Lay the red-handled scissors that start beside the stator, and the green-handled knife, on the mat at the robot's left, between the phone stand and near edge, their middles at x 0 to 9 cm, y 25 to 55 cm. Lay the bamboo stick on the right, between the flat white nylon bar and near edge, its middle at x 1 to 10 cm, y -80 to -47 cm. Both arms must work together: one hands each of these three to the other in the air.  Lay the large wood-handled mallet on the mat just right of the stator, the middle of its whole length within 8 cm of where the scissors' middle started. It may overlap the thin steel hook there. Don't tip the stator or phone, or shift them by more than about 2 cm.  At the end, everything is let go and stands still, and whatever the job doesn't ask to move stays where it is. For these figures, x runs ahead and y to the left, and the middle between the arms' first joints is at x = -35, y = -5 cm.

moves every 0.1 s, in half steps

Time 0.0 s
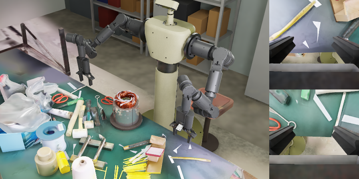C534 R416796700503600501422502563080e423758748 L567796562501600505424498565080e608761580

L500500497500496500500e500500500
R505504503 L499498490499488501500e499500501
R505504503 L501498483497476503500e499502501
R503504500 L503498476497462503500e497502503
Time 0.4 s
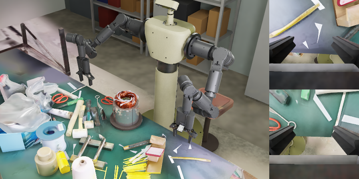C534 R416796700503600501422502563079e423758748 L567796560499600504415498553079e607762580

R503504500 L504496472496452501500e496502504
R504504502 L507496469496444501500e496502504
L512498465497438503500e494502505
L515498463497432503500e493502507
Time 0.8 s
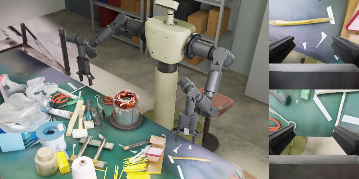C534 R416796700503600501422502563079e423758748 L569796554498600501401498510079e606762582

L519498464499426501500e493502507
L523500466500422503500e493502507
L527502467499422501500e494504508
L530504470500422500500e491504508
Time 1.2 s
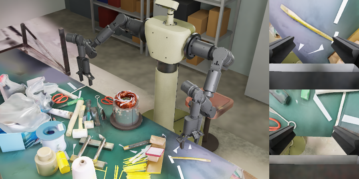C534 R416796700503600501422502563079e423758748 L575797547497600499412497452079e605763583

L530504473500424500500e491504508
L531506478500426500500e494504508
L531506483500430500500e494504508
L529506487501436499500e493502507
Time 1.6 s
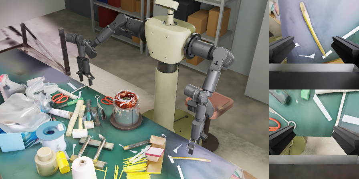C534 R416796700503600501422502563079e423758748 L581798543499600499452498412079e603764585

L529508490501444499500e493502507
L526508493501450499500e495502507
L520506495501460499500e496502504
L514504495500472500500e497500503
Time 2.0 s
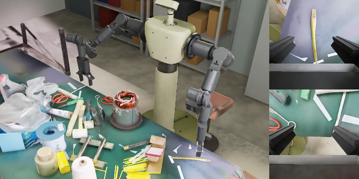C534 R416796700503600501422502563079e423758748 L586799542500600500482500402079e602764586

L509502498500484500500e499500501
L503500497e500500500
L502500496
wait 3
R500492492497506500500 L496508498500502500484
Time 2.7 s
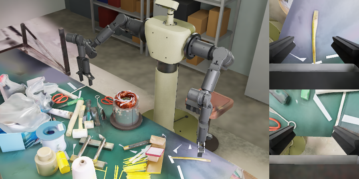C534 R416796700503600501423502563079e423758748 L587800542500600501489501401077e602764586

R500486482494514500500 L492516500500502500484
R500486479492516500495 L489520499500502500472
R501486477492516500495e485486508 L489522499500502500486
R500484476493516498494e482482510 L492522500500502500481
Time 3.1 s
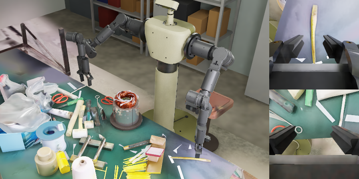C534 R417793696504600495430506572075e422757747 L585803541500600501488501401046e601765588

R498484477493514498500 L492522500500502500489
R498484477492516500500 L494524500500500500488
R501484477490516498500 L497524500
R501484477490516498500e488488508 L499524499
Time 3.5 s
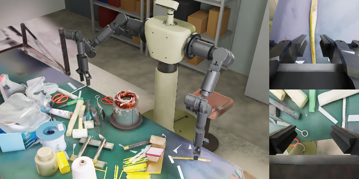C534 R416789690504599488441512580073e421756746 L584808541500600501487501401031e602768590

R500484476492516500500e484484512 L500524500
R500484479492514500494 L500522500
R498484477492516500494 L500518500e495508512
R498484477493516498494 L500514500e492506512
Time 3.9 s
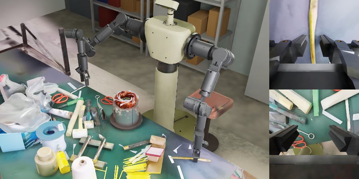C534 R416786686503598481451518585067e420754746 L583812541500600501488501401030e602769592

R498484477493516498500e491488502 L500512500
R500484476492516500500e488488508 L501506499500500500480
R500484476492514500500 L501502499500500500480
R498484477492516500500 L501500499500500500487
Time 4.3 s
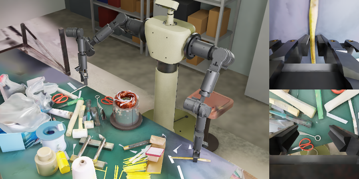C534 R416783681501597476461522589066e419753746 L583814542500600501488501401016e602770593

R498484477492516500500 L500500500500502500494
R501484477492516500495e494492503 L499500499500500500494
R501484477492516500495e493490504 L499500499500500500494
R498484477492516500494 L500490500500500500504
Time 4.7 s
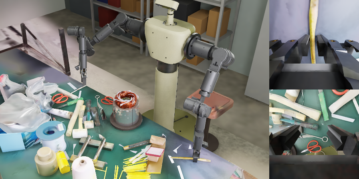C534 R416779676498595469474529592061e419752745 L583814542500600501488501401016e602770593

R498484477493516498500 L500480500
R498486477493516498500 L500476500
R498484477492516500500 L500474497499500501500
R500484476492516500500e496494498 L499474496497502503500
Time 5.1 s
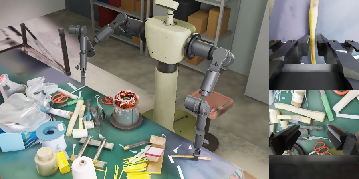C534 R416776671495593464486535593060e420752742 L584810541500600501488501401016e601768591

R500484476492516500500e494492500 L499474496
R498484477492514500494 L497476494497502503500
R498484477492516500494 L498476491496502504500e486490496
R498484477492516500494 L499476493497502505500e486488496
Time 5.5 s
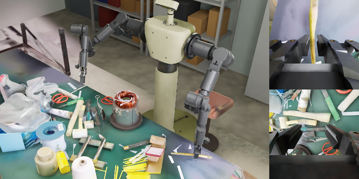C534 R415773666490591459498541591053e421751740 L583804540497600498485498401016e600766590

R500484479492516500500 L499474493497502505500
R500484479493516498500 L498474491496502504500
R500484476493516498500e500492492 L498476491496502504500
R500484476492516500500e497492494 L498476491497502505500
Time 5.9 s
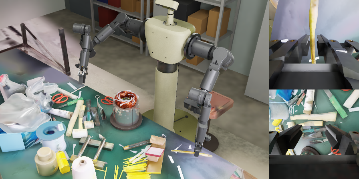C534 R415769661486588455510547588053e422751737 L583799538494600495484494401016e599764588

R498484477492516500500 L498476491497502505500
R498482477492516500494 L498476491497502505500
R498482477492516500494 L498476491497502505500
R498484477492516500495 L498474491496502504500e485484495
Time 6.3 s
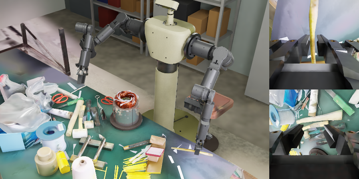C534 R415765656481585452521552583046e423750734 L583794536489599493483491402016e598762586

R500484479492516500500 L499474493496502504500e482484495
R500484479492516500500 L498476491497502505500
R500484476492516500500e499490490 L498476491
R500484476493516498500e498488491 L499476493497502505500
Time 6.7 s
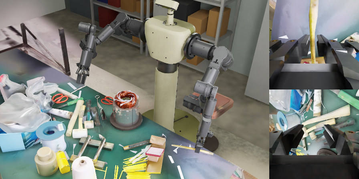C534 R415762651475582449531557576046e425750731 L582788534486599490482488402016e596759584

R498484480493514498500 L498476491497502505500
R499490490494508500500 L499488496
R500498497 L500496497e490496504
Le490498504
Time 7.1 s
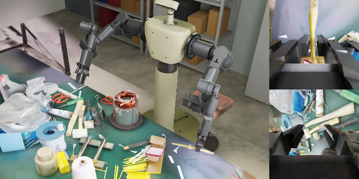C534 R414760649473581448535559573046e425749730 L582786533484598489481486403016e596757583

hold
hold
hold
R506498489500500497500e502494493
R525490464499502493500e508482474
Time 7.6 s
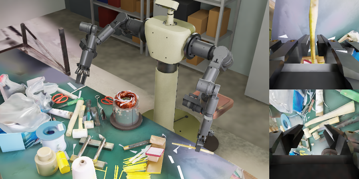C534 R415760649473581448536558573046e425748729 L582786533484598489481486403016e595757583

R549482432495506488500e517468453
R570476405494508487500e526454436
R588472391496510487500e537440424
R598470388496514490500e547426418
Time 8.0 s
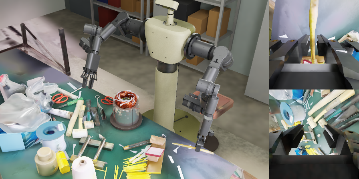C534 R429756630478582447548556568046e431739716 L582786533484598489481486403016e595757583

R598466391496516496500e552418421
R590466400496518504500e559414428
R574470415495520510500e561416440
R559466428491520514500e561422451
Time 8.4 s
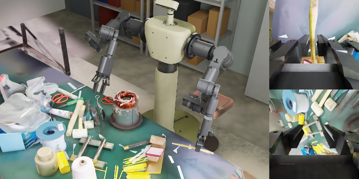C534 R449749607468579448558560556046e444720700 L582786533484598489481486403016e595757583

R538468444489518515500e551434465
R525472459491512514500e541452477
R514482477494506508500e526472487
R506492492e510490496
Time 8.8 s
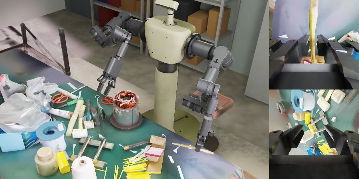C534 R454745599459574447557567548046e452711695 L582786533484598489481486403016e595757583

hold
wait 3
L493498498497502500500e499500501
L471490489493504501500e493496501
L440480478489508499500e486490499
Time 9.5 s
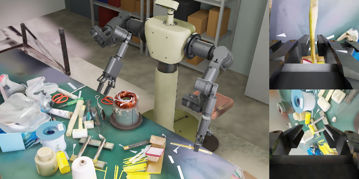C534 R454745599458574447557567548046e452711695 L578784532484598487479483404016e594757584

L409468471484514501500e479484497
L380458471480518505500e472480498
L354448481476522506500e467476500
L332442495474524507500e463472501
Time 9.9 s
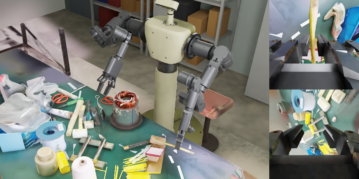C534 R454745599458574447557567548046e452711695 L551775527478594474467467411016e588752583

L314438514474526510500e460468504
L304436539475530511500e459464505
L301438563477530513500e456462508
L307442587478530514500e456462510
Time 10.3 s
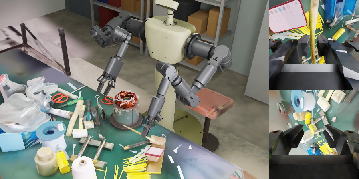C534 R454745599458574447557567548046e452711695 L508762537463585463455449427016e579744584

L322452607482530513500e458462513
L339464617484530512500e460462515
L359474624487528512500e464466516
L383486621491524508500e467468517
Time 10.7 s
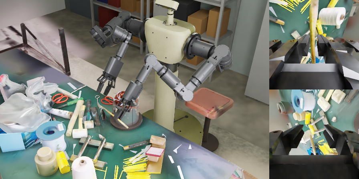C534 R454745599458574447557567548046e452711695 L475755562448577464447438443016e571737587

L409492608493520507500e471470515
L431498591494516505500e479478513
L454502568497512503500e485484511
L475500538499508501500e491492505
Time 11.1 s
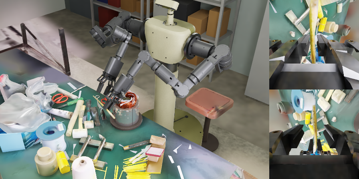C534 R454745599458574447557567548046e452711695 L462754579442575467443434451016e566732590

L491500514e499498501
hold
hold
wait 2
L504492504
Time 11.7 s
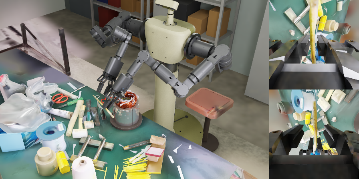C534 R454745599458574447557567548046e452711695 L461754580441574468443434452016e566732590

L508484509
L507482510
L508482509
L509480510
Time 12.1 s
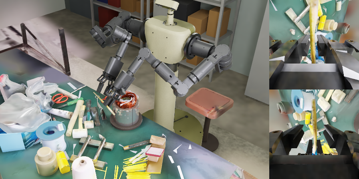C534 R454745599458574447557567548046e452711695 L463750582441574468442434452016e565730591

L508480512
L508482512
L509482510
L509482510e492500510
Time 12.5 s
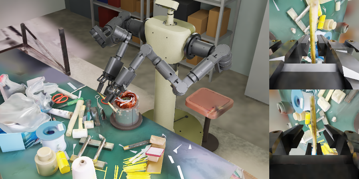C534 R454745599458574447557567548046e452711695 L464747584441574468442434452016e564729591

L509484510e492502512
L504492507
hold
hold
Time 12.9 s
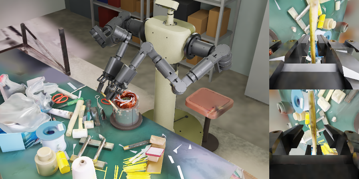C534 R454745599458574447557567548046e452711695 L465744586441574468443434452016e563728592

hold
hold
R500500500500500500460
R500500500500500500460
R500500500500500500466
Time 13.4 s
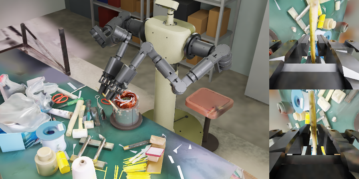C534 R454745599458573446557567548014e452711695 L465744586441574468442434452016e563728592

R500500500500500500486
R500500500500500500487
R500500500500500500487
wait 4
L500500500500500500527
L500500500500500500527
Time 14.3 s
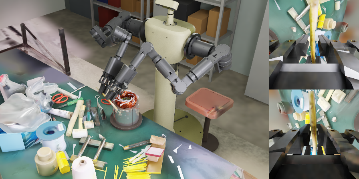C534 R454745599458573446557567548014e452711695 L465744586441574468442434452030e563728592

L501500499500500500521
hold
L507492505
L512484508
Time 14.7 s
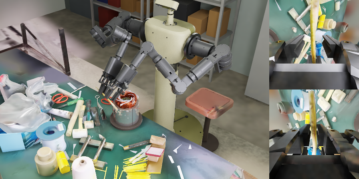C534 R454745599458573446557567548014e452711695 L467744587441574468442434452042e563728592

L514482506
L514482506
L514482509
L515482508
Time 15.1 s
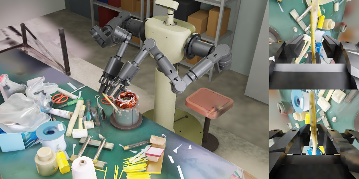C534 R454745599458573446557567548014e452711695 L470740588441574468443434452042e562727593

L515482508
L514482509
L507490505
hold
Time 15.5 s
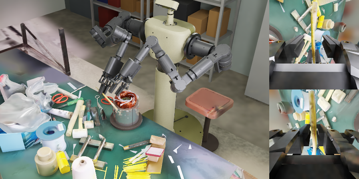C534 R454745599458573446557567548014e452711696 L472737589441574468443434452042e562725593

hold
hold
R496506504501500499490e499502501
R481520515507500493490e488512505
R460540530512502486490e474528513
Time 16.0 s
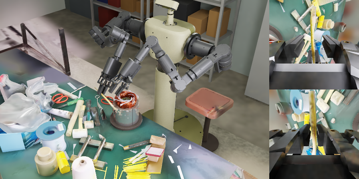C534 R451747601460576449559564550014e449713697 L472737590441574468443434452042e562725593

R441558548517502480490e461544522
R421574565521502476490e450556534
R409588582523502471490e444568545
R395596602522500467490e437578559
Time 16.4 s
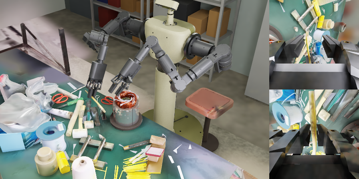C534 R434764616476589462569543559014e439726705 L472737590441574468443434452042e562725593

R386602624520500466490e435584574
R383606642519502467490e439586587
R381600664514502471490e444582602
R377594686513502475490e447578618
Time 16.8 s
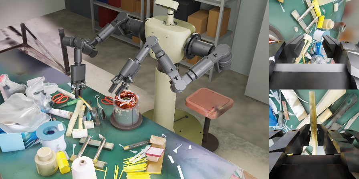C534 R412783643496596472575521563014e427742721 L472737590441574468443434452042e562725593

R379584703511502479490e454568625
R388568714509502486490e460556632
R399546717507500493490e467540634
R412530716507498499490e475526630
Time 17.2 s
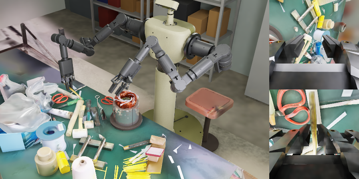C534 R386797694506598480575509566014e418754752 L472737590441574468443434452042e562725593

R425510707510496505490e479512624
R437492691510494508490e483498612
R450480666511492509490e488488597
R461472640511492509490e490484582
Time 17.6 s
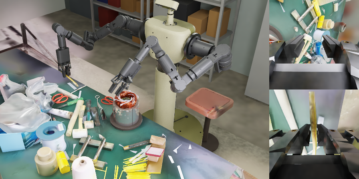C534 R373795732501599487570508571014e415754774 L472737590441574468443434452042e562725593

R472470609508492509490e492482563
R482476576507494507490e496488544
R491486543504496504490e499492525
R498494515e501496510
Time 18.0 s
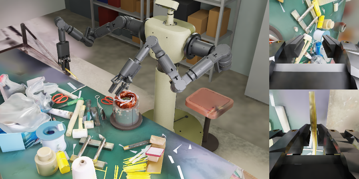C534 R370791745498600491566508574014e414752783 L472737590441574468443434452042e562725593

hold
hold
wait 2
R494508503500498497490
R487516506499496496490
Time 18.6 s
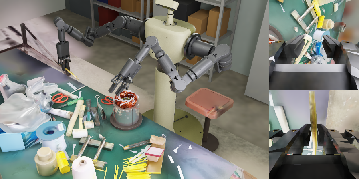C534 R370792746499600491565508575014e414751783 L472737590441574468443434452042e562725593

R484518506497496494490
R484518506499496493490
R484518506499494493490
R483518508499494496490
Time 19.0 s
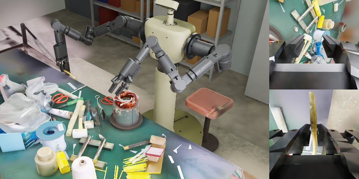C534 R366796747504599489562506578014e413749784 L472737590441574468443434452042e562725593

R483518508500496494490
R484518506499496493490e490480504
R484516506497494494490e491480502
R483518508497494494490
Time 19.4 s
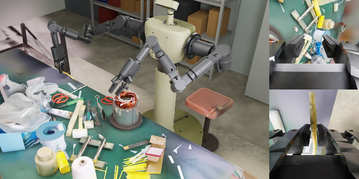C534 R363800749509599489559504580014e411746784 L472737590441574468443434452042e562725593

R483518508499496493490
R484518506499496493490
R484518506499496496490
R484518506499496496490
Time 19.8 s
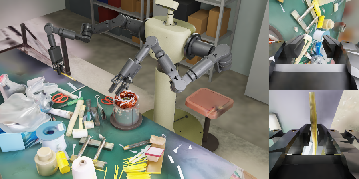C534 R359804751514598488556502583014e409742781 L472737590441574468443434452042e562725593

R487520504499496496490
R491522502
R496522501
R500520500
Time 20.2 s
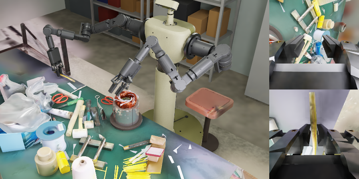C534 R357808751516598488555501583013e409741780 L472737590441574468443434452042e562725593

R500516500
R500514500
R500508500501500499540
R500502500500500497540
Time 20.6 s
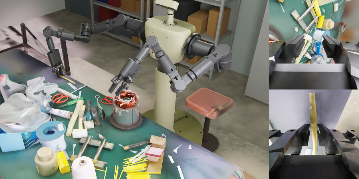C534 R358811752517598489555500583027e409742779 L472737590441574468443434452042e562725593

R499500499500500500540
R500500500499500501520
R500490500500498500506
R499480501
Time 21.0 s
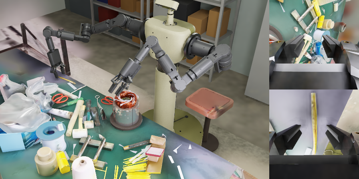C534 R358811751517598489555500584056e409741779 L472737590441574468443434452042e562725593

R501474499
R501472499500498503500
R504474499501490504500
R509476498504482504500
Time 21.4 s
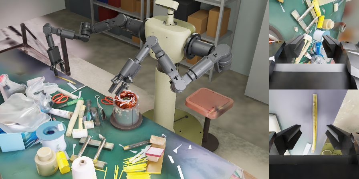C534 R358804751515598491550500587056e408740780 L472737590441574468443434452042e562725593

R512478495505478506500
R513478494507474507500
R516478494508472509500
R516480494507474507500
